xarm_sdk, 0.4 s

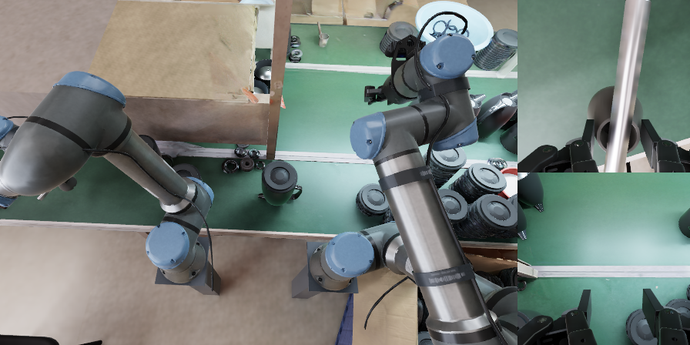R 373 -313 506, 46 -2 -89, 2 -100 3, 47. L 266 741 138, 0 0 -100, -34 -94 0, 43. Camera -183 2 1128, 46 1 -89, 4 -100 1
right.set_servo_cartesian([373.2, -313.0, 506.1, 178.0, -27.2, 1.8])
right.set_gripper_position(455)
left.set_servo_cartesian([265.7, 741.2, 138.4, 179.9, 0.2, -19.7])
left.set_gripper_position(417)

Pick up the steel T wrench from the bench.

left.set_servo_cartesian([315.6, 594.3, 248.7, 179.9, 0.2, -6.4])
left.set_gripper_position(20)
